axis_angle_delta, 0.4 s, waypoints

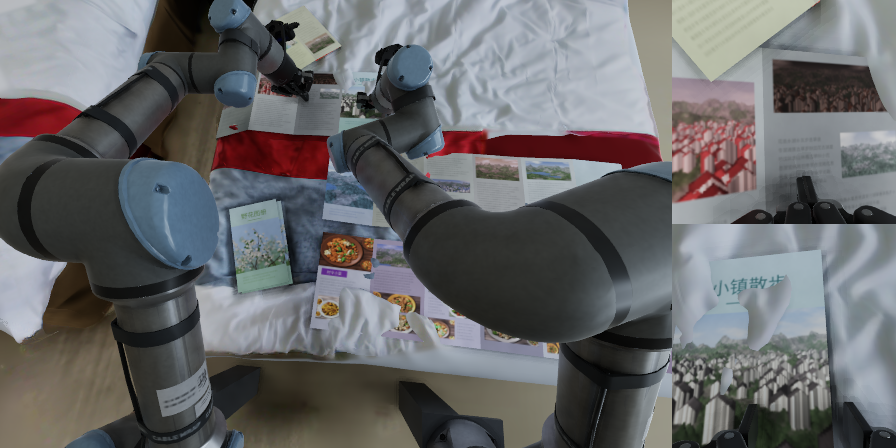R 810 -103 16, 40 12 -91, 0 -99 -13, 60. L 843 103 20, 17 -34 -92, 0 -94 35, 1. Camera 256 -61 738, 29 6 -96, 8 -100 -4

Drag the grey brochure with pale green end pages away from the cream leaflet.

right position: 0.0 0.0 0.4; rotation: 0.59 -0.81 0.07 0.2; gripper: 6.0
left position: 0.0 0.0 -0.1; rotation: -0.64 -0.76 -0.11 0.1; gripper: 0.0
